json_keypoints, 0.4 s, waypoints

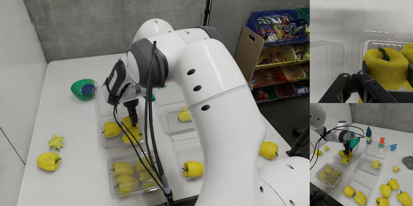R 656 122 72, -2 0 -100, -100 -3 2, 61. Camera -112 214 860, 73 -19 -66, -26 -97 0
{"arm": {"points": [658.4, 122.1, 192.4, 696.7, 122.9, 71.7, 616.2, 120.5, 73.0]}}

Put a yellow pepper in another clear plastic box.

{"arm": {"points": [663.0, 123.7, 185.4, 709.4, 125.9, 65.4, 616.6, 123.0, 65.4]}}
